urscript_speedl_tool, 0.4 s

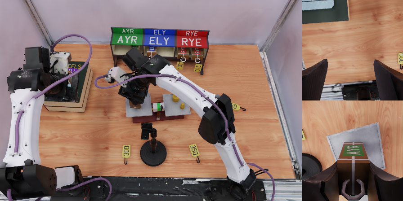R -67 810 483, -48 87 8, 16 0 99, 36. L -305 718 437, 6 86 51, 99 1 -13, 74. Camera 965, 0 86 50, 100 0 0

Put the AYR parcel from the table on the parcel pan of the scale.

speedl(in_tool([-0.005, 0.000, 0.003, 0.01, 0.00, 0.00]), a=5) # right
rq_move(181) # right
speedl(in_tool([0.000, 0.000, 0.000, 0.00, 0.00, 0.00]), a=5) # left
rq_move(49) # left
